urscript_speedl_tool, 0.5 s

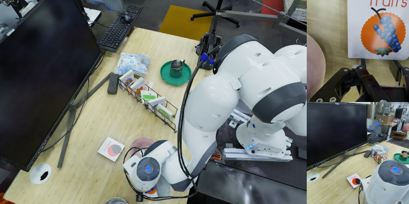R -60 960 154, -13 99 2, -8 1 -100, 44. Camera 972, 0 85 52, 100 0 0

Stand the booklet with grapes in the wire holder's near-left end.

speedl(in_tool([0.024, 0.001, -0.003, 0.00, 0.00, 0.00]), a=5)
rq_move(127)
